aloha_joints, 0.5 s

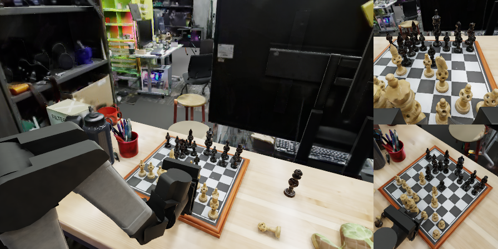R joints -23 91 24 43 -26 -9, 365 -77 53, 93 9 -36, 9 -100 -4, 31. Camera -73 -256 566, 81 33 -49, 39 -92 3
[-0.393, 1.584, 0.415, 0.755, -0.458, -0.152, 0.42]

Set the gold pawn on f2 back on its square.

[-0.377, 1.622, 0.455, 0.806, -0.420, -0.135, 0.41]
